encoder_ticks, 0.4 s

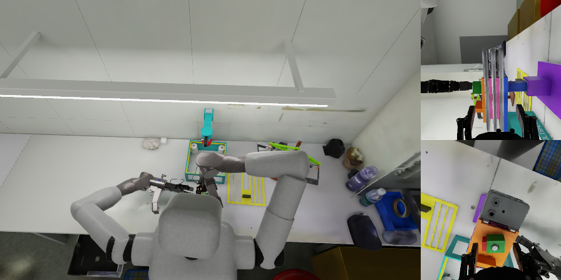R joints 131 16 -124 -111 17 -33 57, 287 -29 201, -1 0 -100, -33 95 1, 60. L joints -54 51 93 -81 71 -49 58, 309 48 139, -21 -98 0, 0 0 -100, 70. Camera -126 -46 1235, 57 1 -82, 3 -100 1
3540,2226,635,788,2237,1669,2693,60,1431,2628,3102,1126,2853,1491,2710,70

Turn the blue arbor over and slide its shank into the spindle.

3552,2229,640,791,2249,1663,2701,60,1431,2628,3102,1126,2853,1491,2710,70
